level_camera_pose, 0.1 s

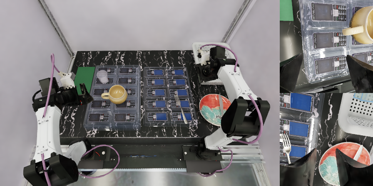R 346 694 496, -1 87 50, 98 -9 18, 35. L -305 675 366, 27 71 65, 95 -32 -5, 84. Camera 856, -1 86 51, 100 2 0
R587674374499587550598491518035 L424669341527571565595468495084

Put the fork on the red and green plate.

R580675364499589545598493517034
